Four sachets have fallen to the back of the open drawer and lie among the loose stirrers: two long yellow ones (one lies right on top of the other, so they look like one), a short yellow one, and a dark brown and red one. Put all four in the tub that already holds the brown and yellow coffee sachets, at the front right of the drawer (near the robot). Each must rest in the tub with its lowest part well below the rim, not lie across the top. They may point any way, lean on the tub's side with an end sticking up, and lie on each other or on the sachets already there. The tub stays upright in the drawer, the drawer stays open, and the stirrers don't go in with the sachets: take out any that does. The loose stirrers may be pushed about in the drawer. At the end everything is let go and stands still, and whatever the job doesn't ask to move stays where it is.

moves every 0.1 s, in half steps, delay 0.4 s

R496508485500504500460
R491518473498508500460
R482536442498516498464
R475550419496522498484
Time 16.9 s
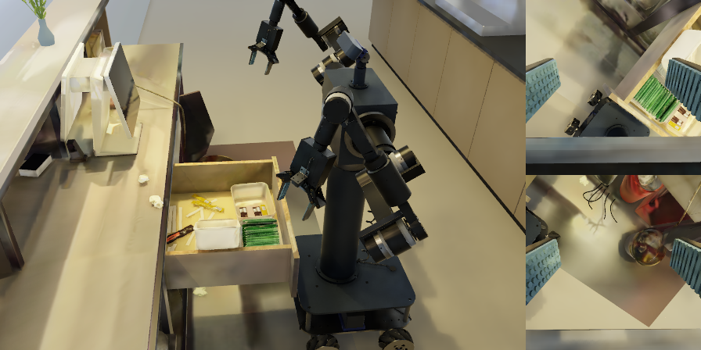C534 R495712767471596498429480567087 L522711523470595497430479568085

R470558404496524498500
R467564398496528498505
R467568394496526498500
R468566392496526498500
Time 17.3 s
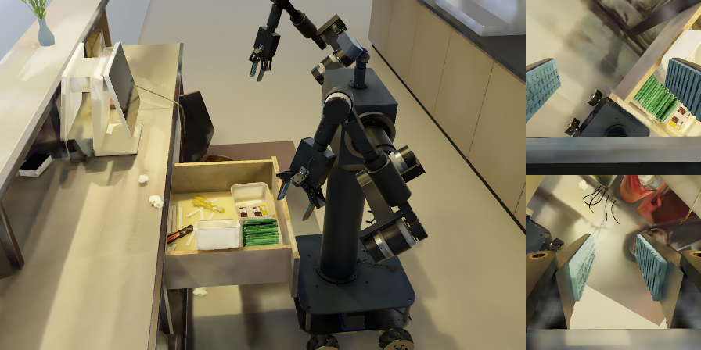C534 R492717758471596499436482575036 L522711523470595497430479568085

R466566392496526498500
R465568394496526498500
R467568394496526498500
R467564394496526500500
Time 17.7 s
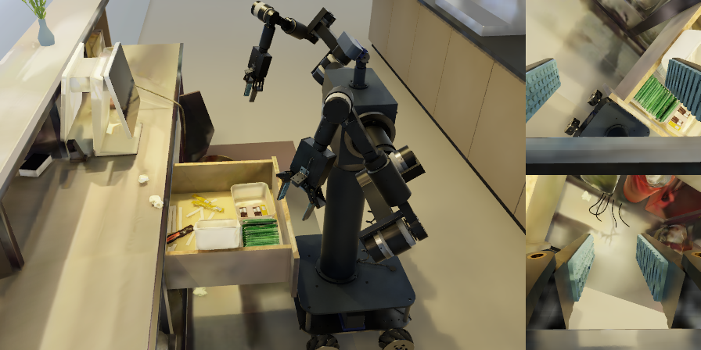C534 R485731735473596501453486587037 L522711523470595497430479568085

R466564390496528500500
R468564390496526500500
R467564394494526499500
R466568392494528499500
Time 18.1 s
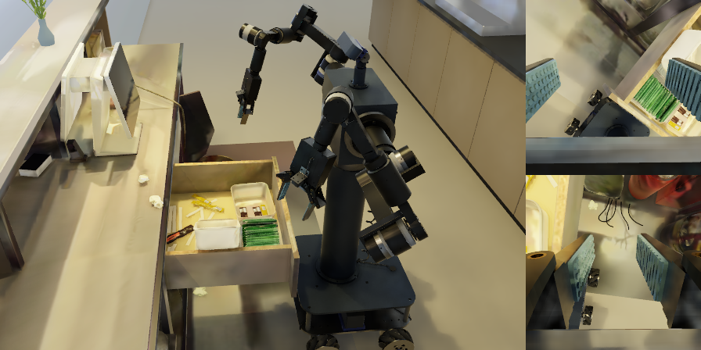C534 R478745712475597503473490596038 L522711523470595497430479568085

R465576400496528502500
R464582404496528502500
R461594419496528502500
R459604431496528502500
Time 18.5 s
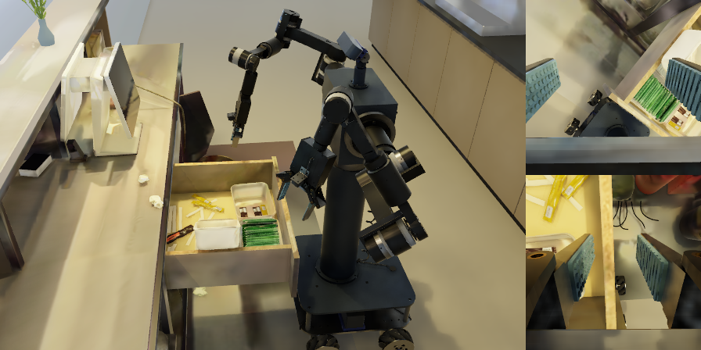C534 R470759689476597504495495600038 L522711523470595497430479568085

R458612443494530501500
R457614451494530503500
R462606464496526504500
R465598468498522502500
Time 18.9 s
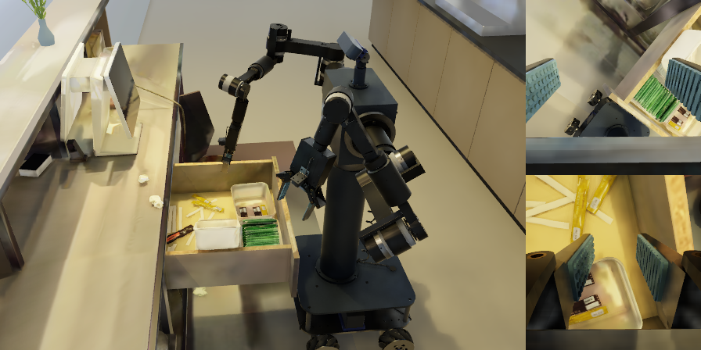C534 R462777670476597505517499599038 L522711523470595497430479568085

R474570479498516502500
R485542486498510502500
R490518499
R496504504
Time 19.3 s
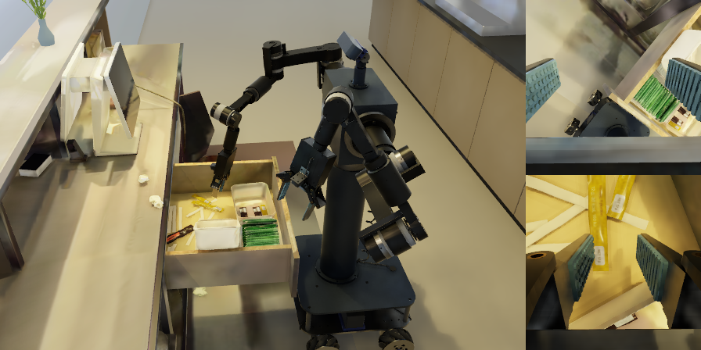C534 R453800659475597506537503593038 L522711523470595497430479568085

R495498506
R495498506
R495498506
R496498504
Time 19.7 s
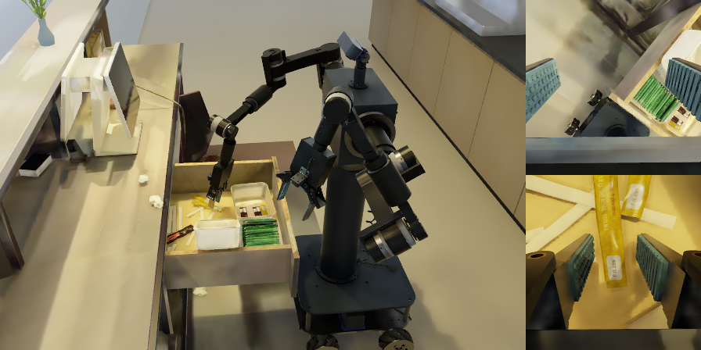C534 R451808656475597506543505590038 L522711523470595497430479568085

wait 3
R498502500
R496502500
R496502500
R496502500
R496502502
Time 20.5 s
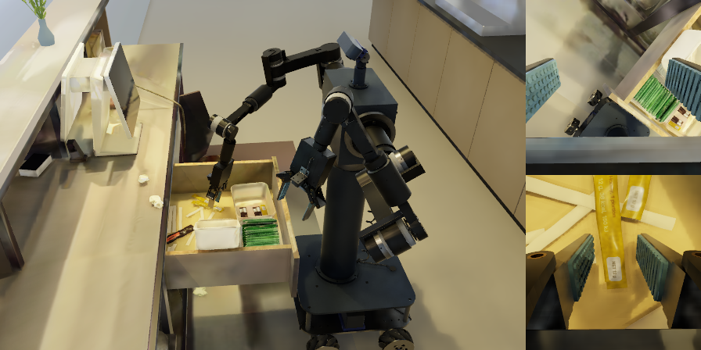C534 R451808657475597507543505590038 L522711523470595497430479568085

R496502502
R496504500
R496504500
hold
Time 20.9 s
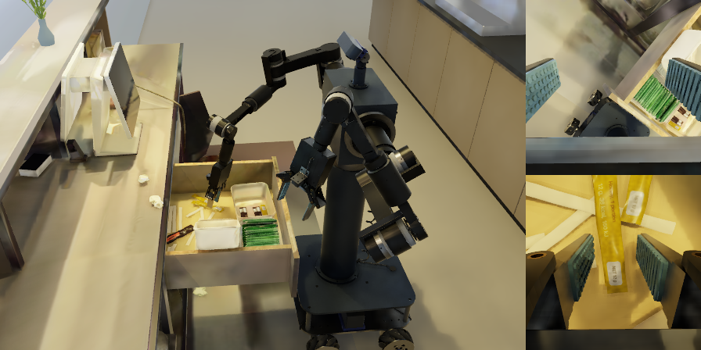C534 R450808657475597507543505590038 L522711523470595497430479568085

R498504500
R498506498
R500506500
R500504500
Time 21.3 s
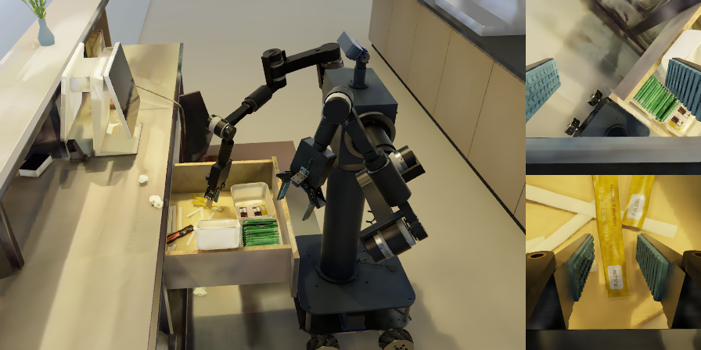C534 R449808657475597507544505590038 L522711523470595497430479568085

R498504500
R498506500
R498504500
R500504500
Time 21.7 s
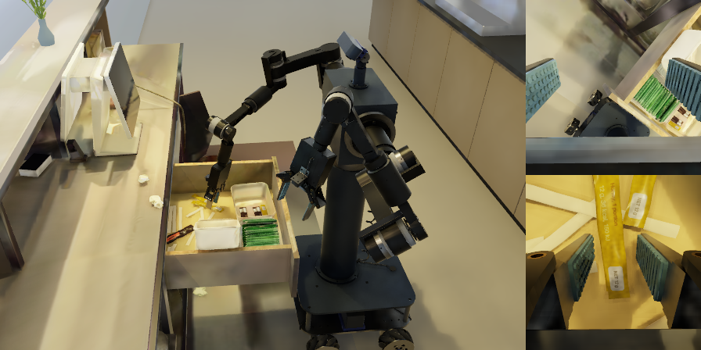C534 R449809657475597507543505590038 L522711523470595497430479568085

R500506500
R500506500
R500504500
R500504500
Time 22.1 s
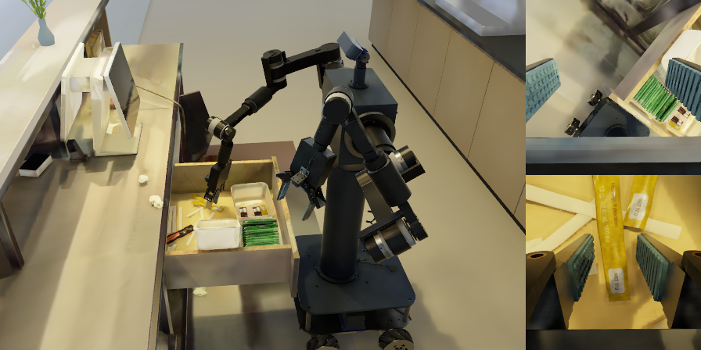C534 R448810657475597507544505590038 L522711523470595497430479568085

R500506500
R500506500
R500506500
R500506500
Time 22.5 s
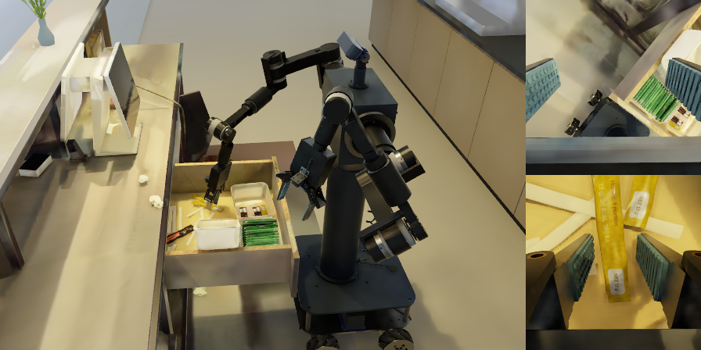C534 R448811657475597507544505590038 L522711523470595497430479568085

R500504500
R500504500
R500506500
R500506500
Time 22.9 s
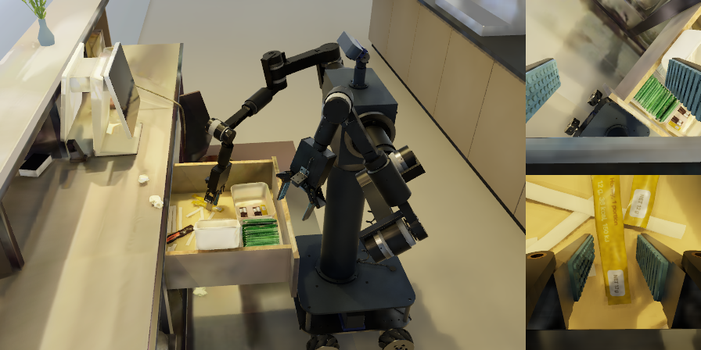C534 R448812657475597507544505590038 L522711523470595497430479568085

R500500500
hold
hold
R500498500
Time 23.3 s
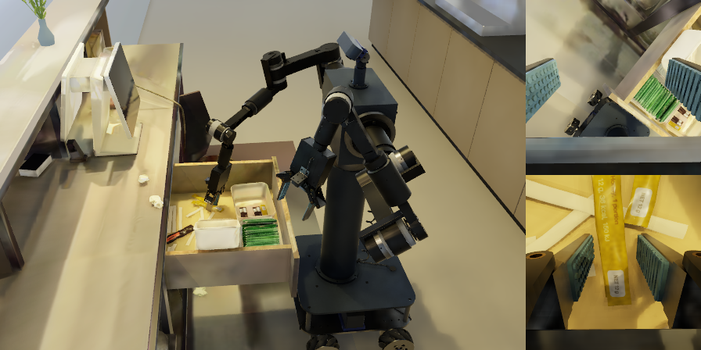C534 R448813657475597507543505590039 L522711523470595497430479568085

R500496500
hold
R500498500500500500461
R500498500500500500461
R500498500500500500473
R500500500500500500482
R500500500500500500482
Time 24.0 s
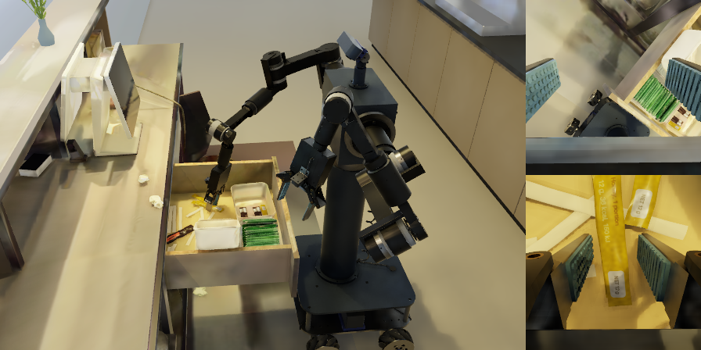C534 R448812657475597507543505590033 L522711523470595497430479568085

R500500500500500500482
hold
hold
R500486500
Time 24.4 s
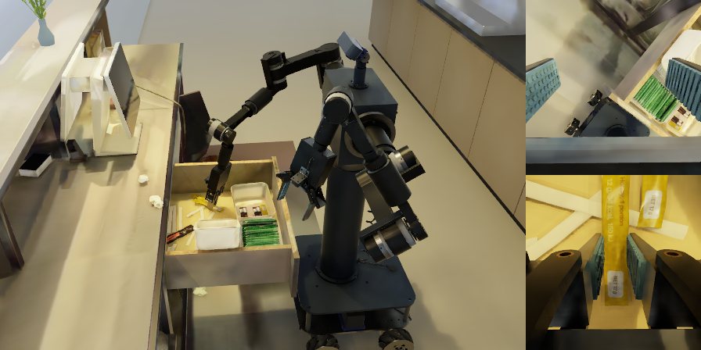C534 R448812657475597507543505590019 L522711523470595497430479568085

R502474498500504500490
R505448494498514498490
R509426491496520496490
R522414484495530493490
R536410480495538493490
R569426477495538493490
R595446478495538491490
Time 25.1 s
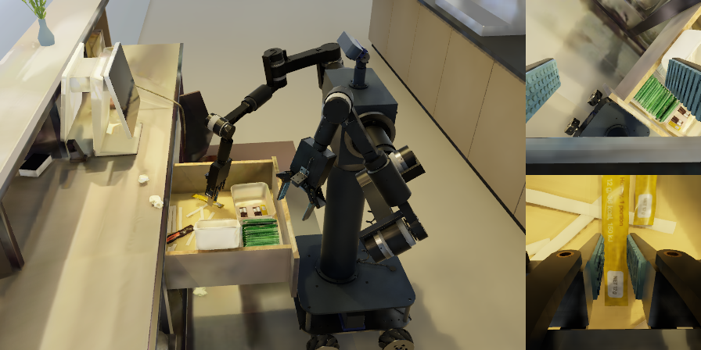C534 R449804656477597508549505587019 L522711523470595497430479568085

R609466480495534489490
R615478480497534490490
R605488481497530492490
R598494483497526494490
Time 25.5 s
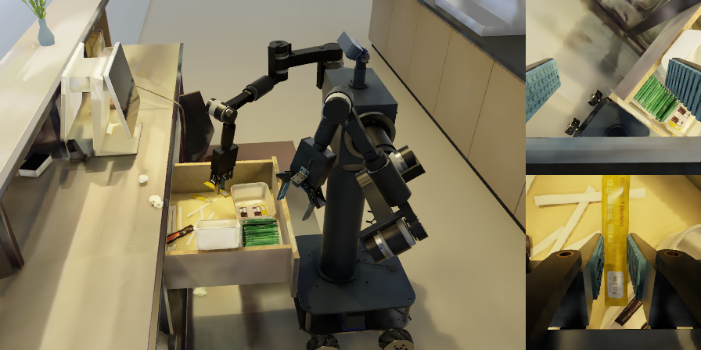C534 R461788652485598509572505569019 L522711523470595497430479568085

R568498489496518496490
R545500493498510496490
R518502498
R504502500
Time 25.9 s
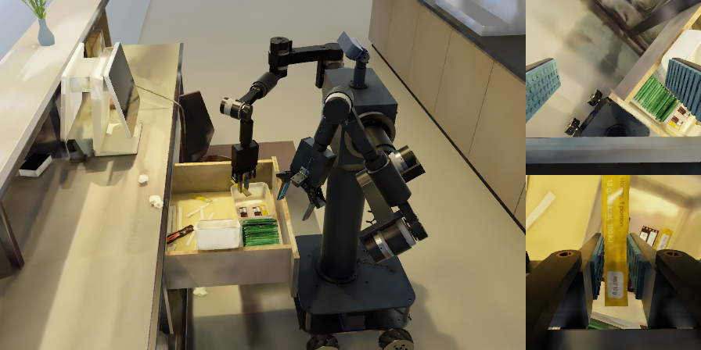C534 R484784648494599509588501548019 L522711523470595497430479568085

hold
hold
hold
R500514500
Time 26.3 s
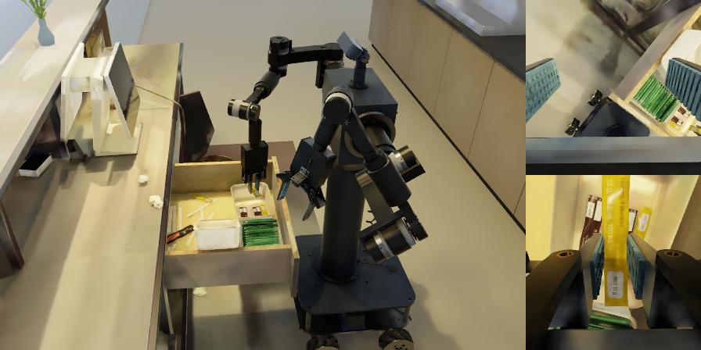C534 R492784647497600508591499541019 L522711523470595497430479568085

R502528500
R502554500
R500576500
R502578500
R502570500
R502550500
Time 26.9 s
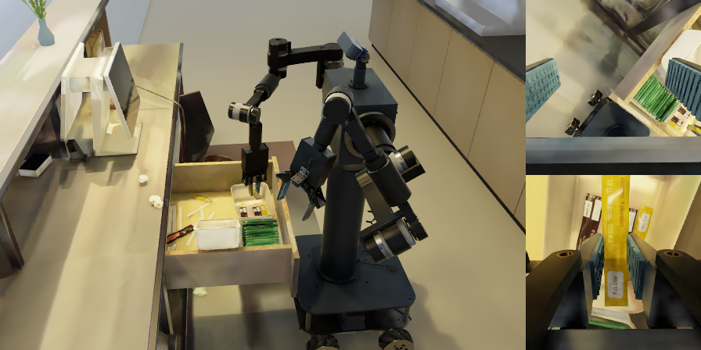C534 R492789647497600508591499542019 L522711523470595497430479568085

R502532500
R500514500500500500520
R500504500500500500520
R500502500498500500519
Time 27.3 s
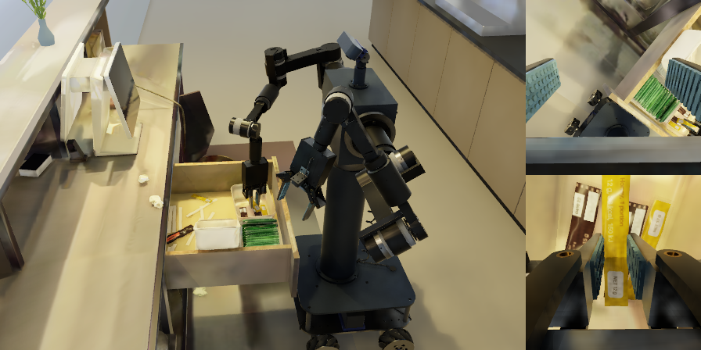C534 R492803647497600508591499541019 L522711523470595497430479568085

R500500500500500500506
hold
hold
hold
